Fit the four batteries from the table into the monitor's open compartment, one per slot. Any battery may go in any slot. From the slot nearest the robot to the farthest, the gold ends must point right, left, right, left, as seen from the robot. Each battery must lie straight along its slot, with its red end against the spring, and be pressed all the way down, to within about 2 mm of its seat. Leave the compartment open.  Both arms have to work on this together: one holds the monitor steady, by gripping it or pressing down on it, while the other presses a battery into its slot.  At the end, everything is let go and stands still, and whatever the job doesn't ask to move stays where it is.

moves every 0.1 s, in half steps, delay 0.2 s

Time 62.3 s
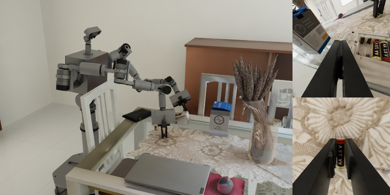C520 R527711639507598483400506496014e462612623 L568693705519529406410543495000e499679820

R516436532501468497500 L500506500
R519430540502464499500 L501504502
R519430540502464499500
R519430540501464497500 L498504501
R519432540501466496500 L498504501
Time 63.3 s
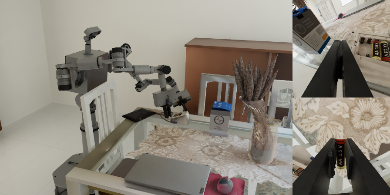C520 R534684654518598490417509445014e461598625 L568693705519529406410543495000e499679820

L498504501
L499504503
L499504503
L500506500
L500506500
hold
R503502501500498500500e501502502 L498504501
R504502505500494500500e501504502 L498504501
R506504511499488498500e501504504 L498504501
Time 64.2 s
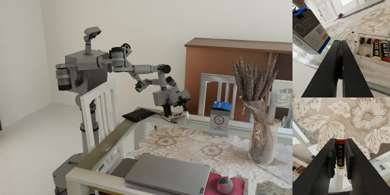C520 R534683654518598491418509444014e461597625 L568693705519529406410542495000e499679820

R509506514499480498500e501506504 L499504503
R512508517497474497500e503508508 L501504502
R515510522497472497500e502510510 L500504500
R516510526497466497500e502512512 L498504501
R519512529496462495500e502514512 L498506501
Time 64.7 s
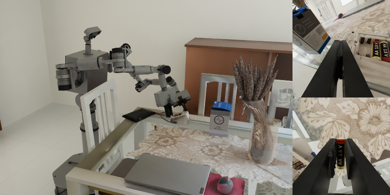C520 R536685657521597492429510431014e461599626 L568693705519529406410543495000e499679820

R520514531494460494500e502516512 L500504500
R520514537491454493500e503518514 L501504502
R519514540491452493500e504518516 L498504501
R521514539491452493500e502516516 L498504501
R522514543490450491500e502518516 L499504503
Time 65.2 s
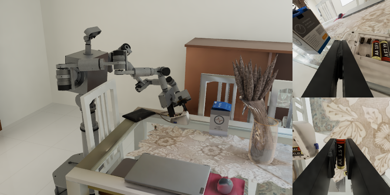C520 R542688666529595496462508408014e462603630 L568693705519529406410542495000e499679820

R521514546490448491500e502520516 L498504501
R519514546488446490500e502520516 L500504500
R519514546487448488500e500520517 L500504500
R517512547485448488500e501520519 L498504501
R515512546485448488500e501520519 L499504503
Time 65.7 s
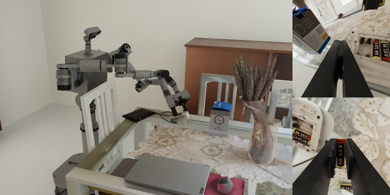C520 R548691677539592503512498401014e462608634 L568693705519529406410543495000e499679820

R515510546485452488500e500520517 L500504500
R514510544485452488500e499520520 L500504500
R511510547485454488500e499518515 L498504501
R511510541484456486500e499518515 L498504501
R509508542486458486500e498516511 L498506501
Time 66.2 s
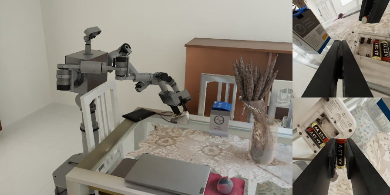C520 R553693691547587511558478422014e462613639 L568693705519529406410543495000e499679820

R507506536487464488500e498514511 L499506503
R506506534487468488500e498514513 L501504502
R505506532488470490500e498514513
R503504526488472491500e498512511 L498504501
R504502522491478493500e498508507 L498504501
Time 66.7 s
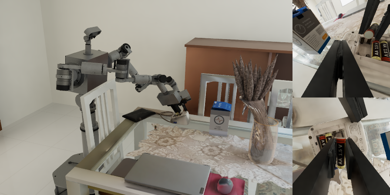C520 R555695701553583517578461450013e462617642 L568693705519529406410542495000e499679820

R502504518494484494500e498506507 L500504500
R500504513496488495500e499504503 L500504500
R500502506497492497500e500502500 L499504503
Re501502502 L499504503
L498504501
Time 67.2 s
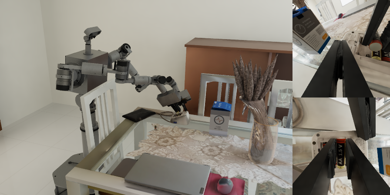C520 R556695705555581520581454464013e461618644 L568693705519529406410543495000e499679820

L498504501
L500506500
L500504500
hold
L498504501
L499504503
L499504503
R502502499500502500500 L500506500
R503502497 L500506500
R503504497500504500500 L498504501
R503504497 L498504501
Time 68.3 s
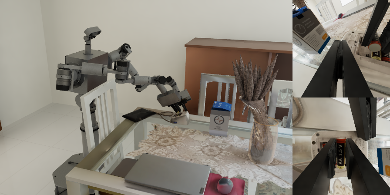C520 R556696705555581520581454464014e461619645 L568693705519529406410542495000e499679820

R503504497 L499504503
L499504503
R501502497 L500504500
R501504497 L500506500
R501506497 L498504501
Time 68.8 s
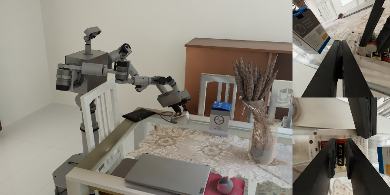C520 R557696704555581519581454463014e461619645 L568693705519529406410543495000e498679820

R501504497 L498504501
R499504498 L500504500
R501504497 L501504502
R501504496 L499504503
L498504501
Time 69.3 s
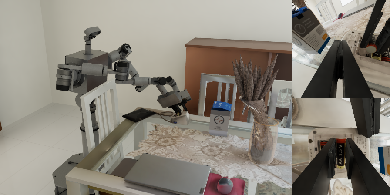C520 R557698703555581519581454463014e461620645 L568693705519529406410543495000e499679820

L498504501
R501502497 L500504500
L500506500
L499504503
hold
L500504500
L500504500
L498506501
L498504501
L501504502
R499500498 L498504501
R499502496 L498504501
R500502494 L501504502
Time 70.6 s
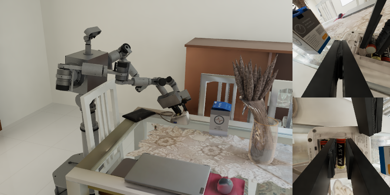C520 R557698703555581519581454463014e461620644 L568693705519529406410543495000e499679820

R500502494 L500504500
R499500498500502500514 L498504501
R500500500500502500506 L499504503
L501504502
L500504500
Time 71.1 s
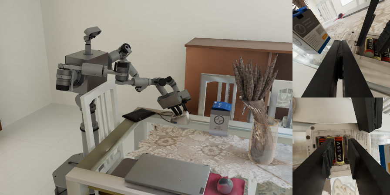C520 R557698702555581519580454462022e461620644 L568693705519529406410543495000e499679820

L498504501
L498504501
L498504501
R499494504 L501504502
R497490510 L501506502
R499492509500498500500 L498504501
R500496506499496498500
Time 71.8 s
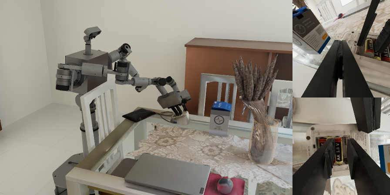C520 R557697702555581519580454462020e461620644 L568693705519529406410542495000e499679820

R499498504 L500504500
R499498504499496498500 L500504500
R501498504 L499504503
R501500504499496498500 L498504501
R499500504 L498504501
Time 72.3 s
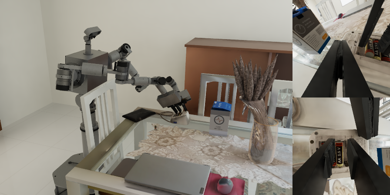C520 R557697704556581520581453465020e461619644 L568693705519529406410543495000e499679820

R499500504502496499500 L501506502
R499498504501496497500 L500506500
R501498504
R501498504499496498500 L499504503
R499498504 L499504503
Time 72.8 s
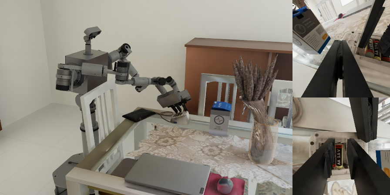C520 R557696705556580522581452467020e462620643 L568693705519529406410542495000e499679820

R499500503 L498504501
L500504500
L500506500
L498504501
hold
L499504503
L501504502
L500504500
L498504501
R500502500500498500480 L499504503
R502502499500500500480 L500504500
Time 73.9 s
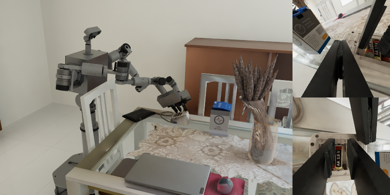C520 R557696706557579522581451469020e462620643 L568693705519529406410542495000e499679820

R501502497 L500504500
R499504498 L499504503
R501504497 L498504501
R501506497 L500504500
R501506496 L501504502
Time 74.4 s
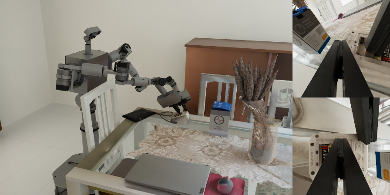C520 R557697706557579523581451468000e462620643 L568693705519529406410542495000e499679820

R501506496 L498504501
R501504497 L498504501
R501504497 L501504502
R501504497 L501506502
R501506496 L498504501
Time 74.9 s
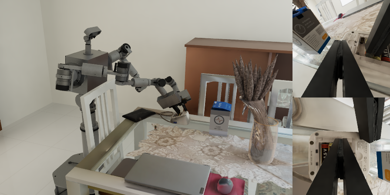C520 R557698705557579523581451468000e462621642 L568693705519529406410543495000e499679820

R501506496
R501504497 L500504500
R501504497 L500504500
R501506496 L498504501
R501506496 L499504503
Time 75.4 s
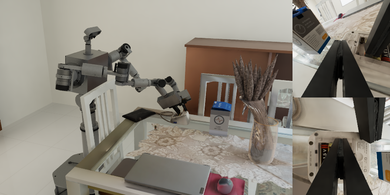C520 R557698705557579524581451468000e462621642 L568693705519529406410542495000e499679820

R501504496 L501504502
R499504498 L500504500
R499504498 L498504501
R501504496 L498504501
R501506496 L498504501
R500508494 L499506503
L501504502
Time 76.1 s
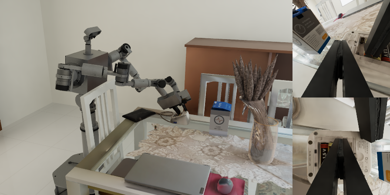C520 R557699704557579523581451468000e462622642 L568693705519529406410543495000e499679820

R501504497
R501504497 L498504501
R501504497 L498504501
R500500500 L500504500
L500506500
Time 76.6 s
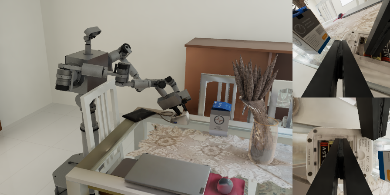C520 R557700704557579524581451468000e462622641 L568693705519529406410543495000e499679820

L498504501
R499500498 L499504503
R497498497 L501504502
L500504500
R496488499 L498504501
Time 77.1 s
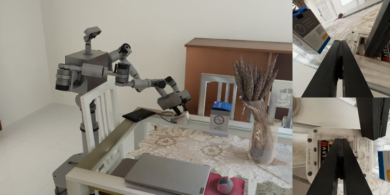C520 R557700704557579524581451468000e462621640 L568693705519529406410543495000e499679820

R494478502 L498504501
R497464475500500500533 L498504501
R500456447500500500533 L499504503
R503460444499500498513 L501506502
R502470459 L500504500
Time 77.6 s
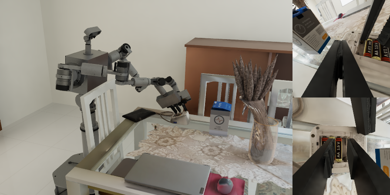C520 R556693698557579523581451468033e462618635 L568693705519529406410543495000e499679820

R503486478
R502496493 L498504501
L498504501
L499504503
L498504501
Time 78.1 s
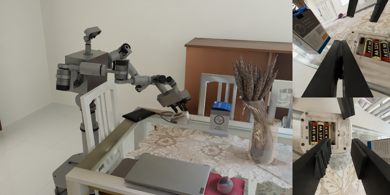C520 R556689692557579522581450468033e462614626 L568693705519529406410543495000e499679820

L500504500
L501504502
L498504501
R495506493501500502500e501502496 L498504501
R483518476499498509500e498504484 L501504502
R465534455496494518500e497504469 L500504500
R448544440499490526500e494506455 L498504501
R433546433501486532500e490508444 L498504501
R421542429503482533500e488508436 L498506501
R412534434510480533500e484506431 L500504500
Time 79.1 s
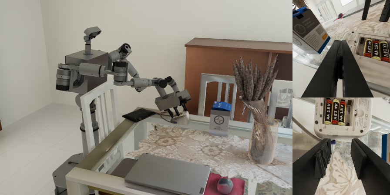C520 R547697683542587525590464475033e461615619 L568693705519529406410543495000e499679820

R410522439515478531500e479506431
R413508449518478527500e477506436 L499504503
R424498460519480523500e478504444 L498504501
R438492469519484517500e478502452 L500504500
R453490477517490511500e482500462 L498504501
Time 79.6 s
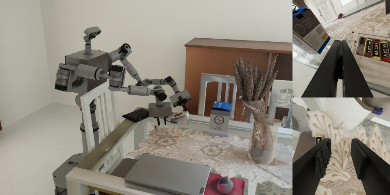C520 R521703667507590543600494496033e456617602 L568693705519529406410542495000e499679820

R474492486510494505500e489500476 L499504503
R492496495e495500491 L501504502
L500504500
L498504501
L498504501
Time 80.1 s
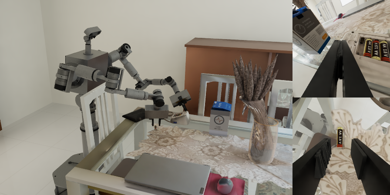C520 R515701663501587550600499501033e453617596 L568693705519529406410543495000e499679820

L498506501
L501504502
hold
L498504501
L498504501
R498510505500502500491 L498504501
R496520512500502500491 L500504500
R497514510 L500504500
R497514510 L498504501
R497520514500502500500 L499504503
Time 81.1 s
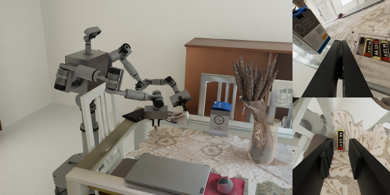C520 R514703665501586550600499500025e454618596 L568693705519529406410543495000e499679820

R497514510 L499504503
R498514507 L500504500
R502518510 L500504500
R500518511 L499504503
R499516509 L498504501
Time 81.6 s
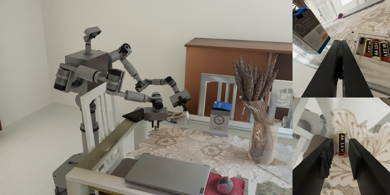C520 R514708668501586550600499499025e454620598 L568693705519529406410543495000e499679820

R498510507 L500504500
R499508504 L501504502
R501504502 L498504501
R500502500 L498504501
R500502500500500500484 L500504500
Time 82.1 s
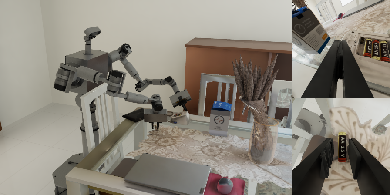C520 R514710670501586550600499499025e455622599 L568693705519529406410542495000e499679820

R500502500500500500484 L500504500
R500500500500500500495 L499504503
L499504503
L498504501
R500488500500500500504 L500504500
R500476500 L500504500
R528460519491508488500 L498504501
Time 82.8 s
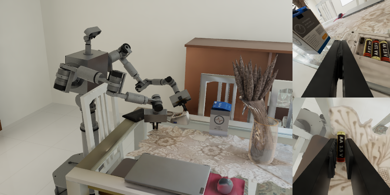C520 R514710670501586550600499499013e455621599 L568693705519529406410543495000e498679820

R558446536485518478500 L498504501
R552448537484516474500 L500504500
R539462524483516472500 L501504502
R519480512492508484500 L499504503
R503492503 L498504501
